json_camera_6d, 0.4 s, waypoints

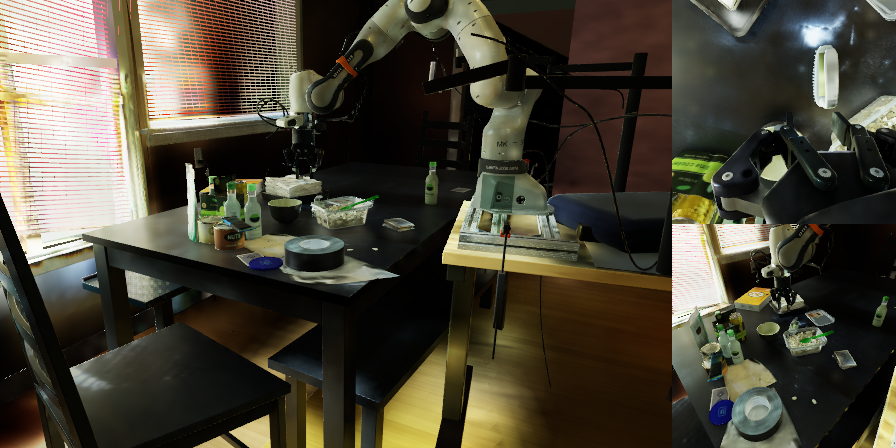R -110 -168 1647, 1 95 30, 98 6 -20, 47. Camera 427, 0 -96 -27
{"arm": {"position": [-0.110, -0.168, 1.647], "rotation": [0.207, -0.296, 0.932, 0.978, 0.058, -0.199], "gripper": 0.047}}

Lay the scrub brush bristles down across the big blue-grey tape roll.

{"arm": {"position": [-0.058, -0.158, 1.673], "rotation": [0.131, -0.268, 0.954, 0.991, 0.029, -0.128], "gripper": 0.046}}
